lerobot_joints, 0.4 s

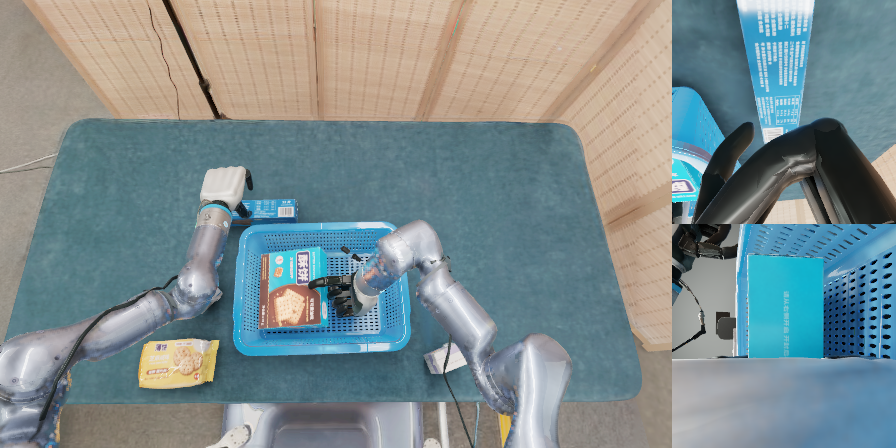R joints 72 -110 80 -45 70 82 -59, 399 17 74, 31 90 -30, 3 -32 -95, 48, tips -21 91 121, -34 131 136, -34 78 85, -46 79 69, -62 78 62. L joints -63 -95 -31 -60 5 42 61, 589 178 95, 11 -49 -86, 99 6 9, 52, tips 22 91 121, 39 134 134, 37 79 83, 48 81 66, 63 82 57. Camera 230 -16 856, 38 -1 -93, 3 -100 2
{"right_j1.pos": 72.2, "right_j2.pos": -109.9, "right_j3.pos": 79.5, "right_j4.pos": -45.4, "right_j5.pos": 69.6, "right_j6.pos": 82.0, "right_j7.pos": -58.9, "right_grip.pos": 48, "right_thumb_x.pos": -20.6, "right_thumb_y.pos": 91.0, "right_thumb_z.pos": 120.8, "right_index_x.pos": -34.1, "right_index_y.pos": 131.4, "right_index_z.pos": 136.0, "right_middle_x.pos": -34.4, "right_middle_y.pos": 78.1, "right_middle_z.pos": 85.4, "right_ring_x.pos": -46.5, "right_ring_y.pos": 78.9, "right_ring_z.pos": 69.4, "right_little_x.pos": -61.9, "right_little_y.pos": 78.3, "right_little_z.pos": 61.9, "left_j1.pos": -63.4, "left_j2.pos": -95.2, "left_j3.pos": -31.4, "left_j4.pos": -60.0, "left_j5.pos": 4.7, "left_j6.pos": 41.8, "left_j7.pos": 60.8, "left_grip.pos": 53, "left_thumb_x.pos": 22.2, "left_thumb_y.pos": 90.5, "left_thumb_z.pos": 120.8, "left_index_x.pos": 39.3, "left_index_y.pos": 134.0, "left_index_z.pos": 134.3, "left_middle_x.pos": 37.3, "left_middle_y.pos": 78.9, "left_middle_z.pos": 83.1, "left_ring_x.pos": 47.6, "left_ring_y.pos": 81.1, "left_ring_z.pos": 65.6, "left_little_x.pos": 63.1, "left_little_y.pos": 81.7, "left_little_z.pos": 57.0}

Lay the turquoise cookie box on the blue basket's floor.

{"right_j1.pos": 72.3, "right_j2.pos": -110.1, "right_j3.pos": 79.6, "right_j4.pos": -44.9, "right_j5.pos": 69.6, "right_j6.pos": 81.8, "right_j7.pos": -59.2, "right_grip.pos": 37, "right_thumb_x.pos": -20.7, "right_thumb_y.pos": 90.7, "right_thumb_z.pos": 121.2, "right_index_x.pos": -34.1, "right_index_y.pos": 131.3, "right_index_z.pos": 136.0, "right_middle_x.pos": -34.4, "right_middle_y.pos": 78.1, "right_middle_z.pos": 85.4, "right_ring_x.pos": -46.5, "right_ring_y.pos": 78.9, "right_ring_z.pos": 69.4, "right_little_x.pos": -62.0, "right_little_y.pos": 78.3, "right_little_z.pos": 61.9, "left_j1.pos": -63.4, "left_j2.pos": -95.2, "left_j3.pos": -31.4, "left_j4.pos": -60.0, "left_j5.pos": 4.7, "left_j6.pos": 41.8, "left_j7.pos": 60.8, "left_grip.pos": 59, "left_thumb_x.pos": 21.9, "left_thumb_y.pos": 91.1, "left_thumb_z.pos": 120.0, "left_index_x.pos": 39.3, "left_index_y.pos": 133.9, "left_index_z.pos": 134.2, "left_middle_x.pos": 37.3, "left_middle_y.pos": 78.9, "left_middle_z.pos": 83.1, "left_ring_x.pos": 47.6, "left_ring_y.pos": 81.1, "left_ring_z.pos": 65.6, "left_little_x.pos": 63.1, "left_little_y.pos": 81.7, "left_little_z.pos": 57.0}
